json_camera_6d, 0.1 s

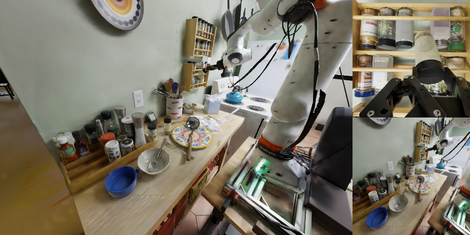R 256 -410 1018, -71 3 70, -66 31 -68, 49. Camera 457, 5 -89 -45
{"arm": {"position": [0.256, -0.410, 1.018], "rotation": [0.240, 0.950, 0.199, -0.661, 0.311, -0.683], "gripper": 0.049}}

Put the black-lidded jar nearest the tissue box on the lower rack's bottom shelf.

{"arm": {"position": [0.237, -0.402, 1.045], "rotation": [0.247, 0.947, 0.205, -0.647, 0.319, -0.692], "gripper": 0.008}}
